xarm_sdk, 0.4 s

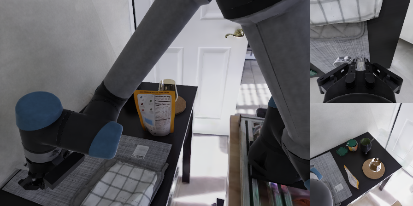R 593 262 70, 38 -7 -92, 19 98 1, 22. Camera 173 506 536, 30 -79 -54, -94 -32 -6
arm.set_servo_cartesian([592.6, 261.6, 70.3, 179.7, 22.5, 169.1])
arm.set_gripper_position(218)

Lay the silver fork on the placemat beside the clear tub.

arm.set_servo_cartesian([589.8, 265.1, 68.8, 180.0, 22.3, 170.4])
arm.set_gripper_position(0)
